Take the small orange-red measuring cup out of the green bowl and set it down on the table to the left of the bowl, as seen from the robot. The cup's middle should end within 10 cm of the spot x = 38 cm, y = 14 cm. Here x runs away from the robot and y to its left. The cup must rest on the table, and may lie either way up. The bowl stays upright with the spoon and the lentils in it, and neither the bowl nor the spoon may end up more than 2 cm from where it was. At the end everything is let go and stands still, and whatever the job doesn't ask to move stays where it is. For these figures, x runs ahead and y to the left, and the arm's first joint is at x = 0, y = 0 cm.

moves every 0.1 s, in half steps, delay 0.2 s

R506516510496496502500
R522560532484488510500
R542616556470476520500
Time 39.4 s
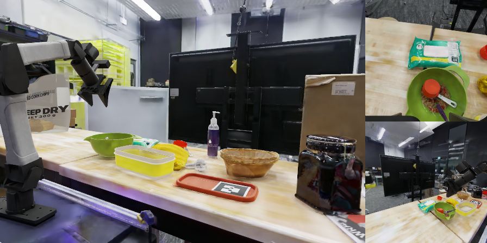C506 R409510487522568570595501470073

R563670567460466530500
R559682557464462536500
R536636538480466532500
R510568518494474520500
R494524508500482512500
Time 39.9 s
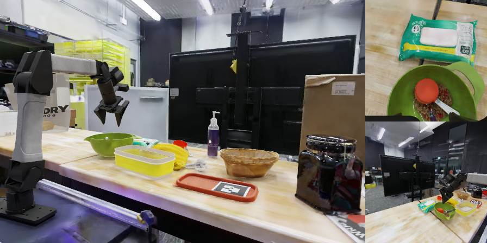C506 R420535497504582557597510479073

R492512504500488506500
R498514502500492506500
R500514500498496504500
R500516500498496504500
R502516498
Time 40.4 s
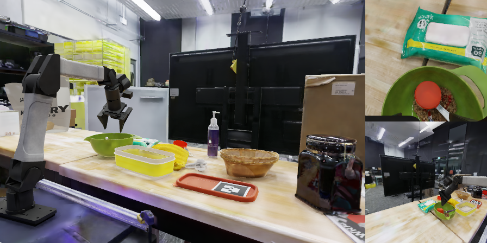C506 R420538499495582557598516487073

R504516498
R502514498
R500510498
R500506498
R500506498
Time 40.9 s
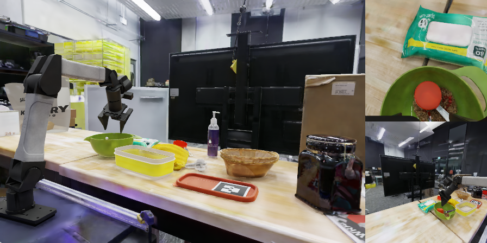C506 R420539499493582557598517488073

R500506498
R500506498
R500506498
R500504498
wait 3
R496530508
R494552516
R488554512
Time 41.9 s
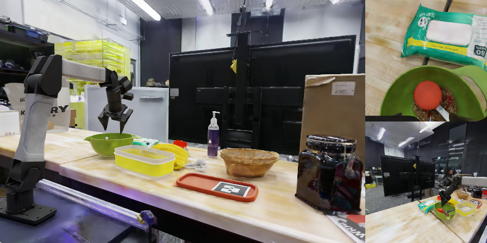C506 R420541499493582557598517488073

R486548512
R486540516
R484536516
R482534514
R484526512
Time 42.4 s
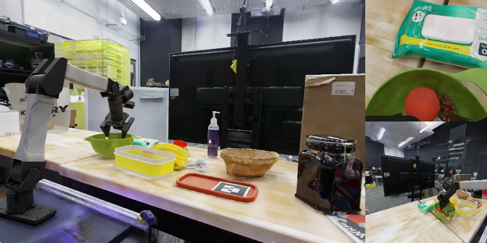C506 R421551502493582557598517488073

R486520510
R488518510
R488516510
R488518510
R488518508
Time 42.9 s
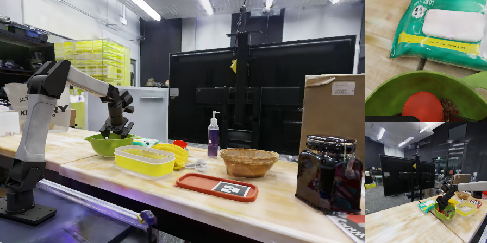C506 R420556503492582557598518489073

R488514506
R490508504
R490504504
R490500506
R490500506
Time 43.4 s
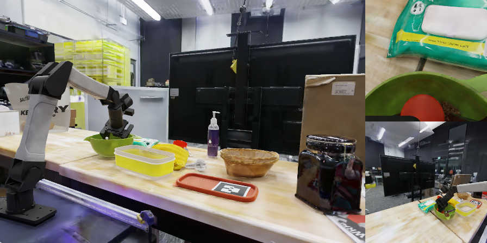C506 R420559504492582557598518489073

R490500506
R492500504
hold
hold
hold
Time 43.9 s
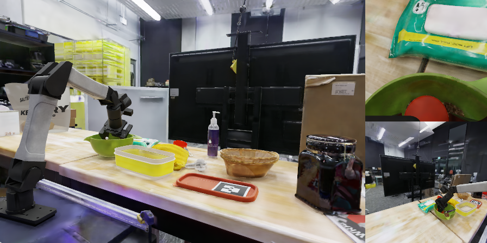C506 R418559505492582556598517488073

R500498502500500500460
R500498502500500500460
R500498502500500500460
R500498502500500500460
R500498502500500500460
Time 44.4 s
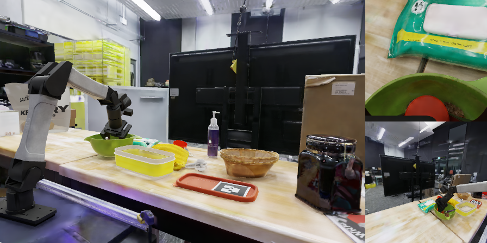C506 R419559505493583556598517487059

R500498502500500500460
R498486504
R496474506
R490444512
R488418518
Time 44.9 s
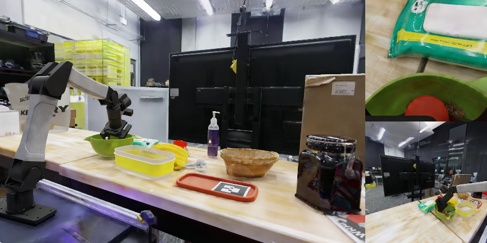C506 R418559504493583555598517487059

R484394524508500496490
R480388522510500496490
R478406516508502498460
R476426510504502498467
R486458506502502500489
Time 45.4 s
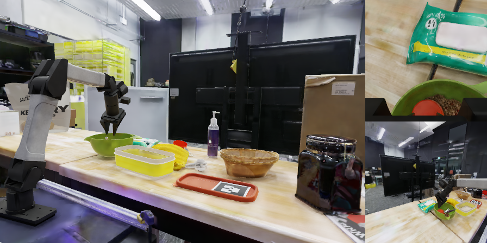C506 R414543507492583555598517488022

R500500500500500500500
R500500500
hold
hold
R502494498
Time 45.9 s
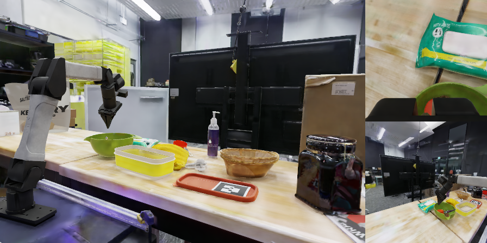C506 R411537508492583555598517488000

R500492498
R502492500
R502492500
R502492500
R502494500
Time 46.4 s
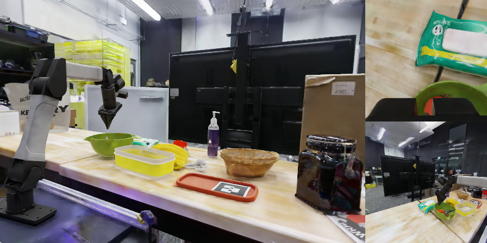C506 R411538507492583554598517488000

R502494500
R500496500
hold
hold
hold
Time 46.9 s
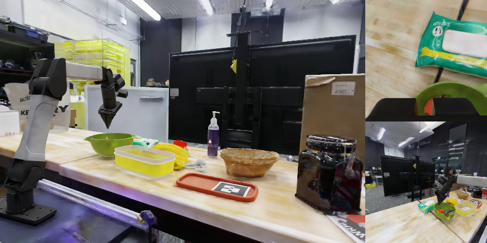C506 R411537508492583555598517488000

R512500486502488502540
R524502474502476506540
R520502476502476506540
R526502480506470506540
R518504486508464508527
R514508488506466508515
R514512492506470508500
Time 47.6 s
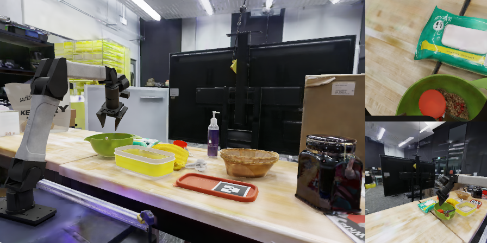C506 R414537503485583553598520497067

R512514494504474506500
R512512494506476506500
R514512496506478506500
R514512494504480506500
R514512494504480506500
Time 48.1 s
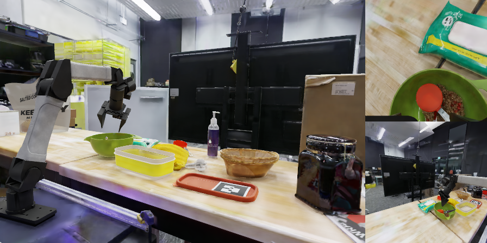C506 R417538500474582551597523512074

R510512498504484504500
R508508502506490504500
R504506504504494504500
R504506504502496504500
R506508504
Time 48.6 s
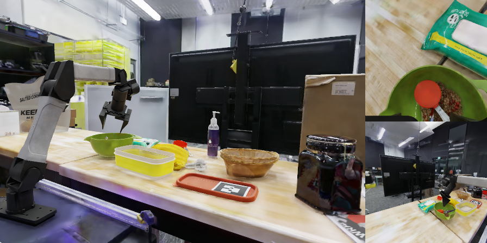C506 R418539498469581549595525520074

R506508502
R504508500
R502504500
hold
hold
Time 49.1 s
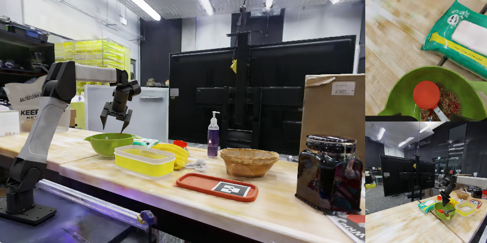C506 R419540499467581549594526521074

hold
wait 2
R492528508
R484552514
R476560508
R468554498494502504500
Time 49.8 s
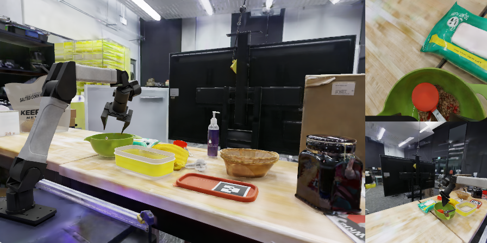C506 R420541500468580551594524522074

R468542504
R466534502
R468524500
R472518500
R476514498
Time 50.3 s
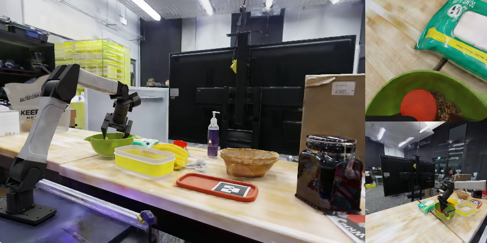C506 R417553503466580550594526522074

R478510498
R478510498
R478512498
R478514496
R482510494
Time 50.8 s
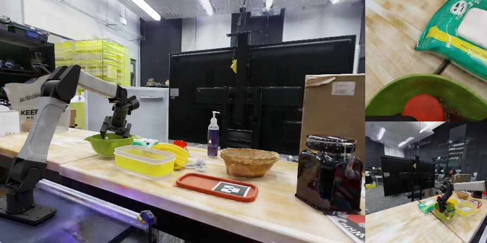C506 R416557504466579551594527522074

R484504492
R486500494
R486500492
R486500494
R486500494
R488496494
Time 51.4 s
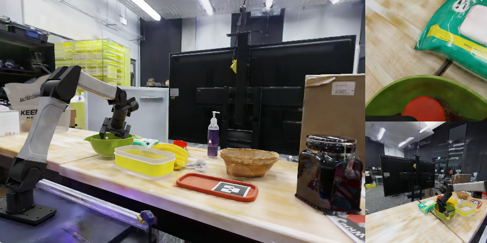C506 R415559504466579550594527521074

R494492496
R498492498
R500492500
R500496500
hold
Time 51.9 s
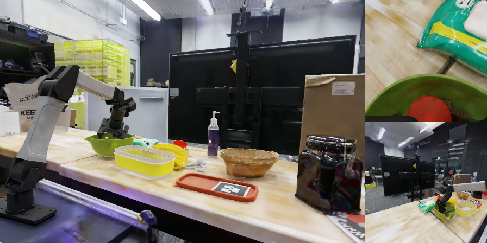C506 R413559504467580549594526520074

hold
hold
R500500500500500500460
R500500500500500500460
R500500500500500500460
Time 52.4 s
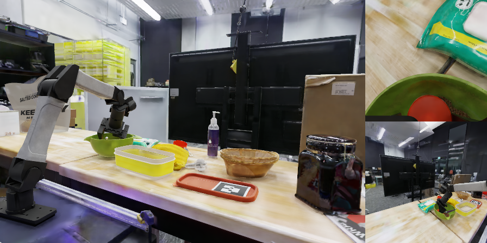C506 R413558503467580550594526520067

R500500500500500500460
R500500500500500500460
R500500500500500500460
hold
hold
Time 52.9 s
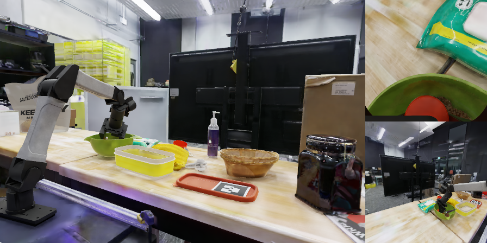C506 R413558503467580550594526520058

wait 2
R498484500
R498470500
R496442502
R498416510
R496392520508500496490
R492384520508500496490
R486402520508500496490
R482426520506502498490
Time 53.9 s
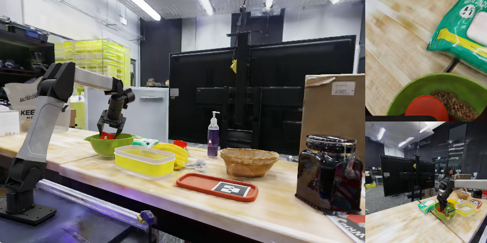C506 R411546502466581547594527520058

R490466512
R498488510
R506502508
R506504508
R506504510
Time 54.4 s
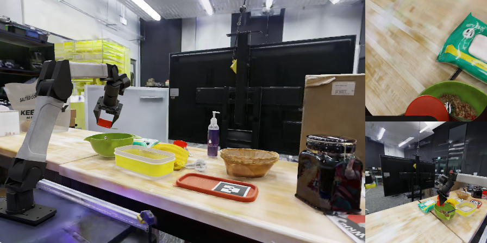C506 R408533503467580551594525521058

R506506510
R504510506
R502510502
hold
hold
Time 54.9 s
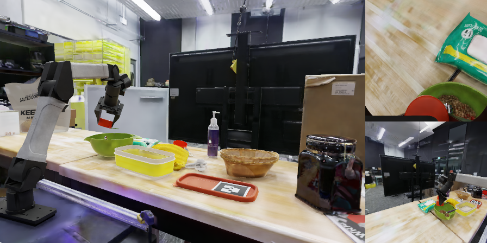C506 R408534504468580550595526520058

hold
R472496506502500496490
R442494515506500494490
R438494511504498494490
R426488499504500494490
R428480501510504490490
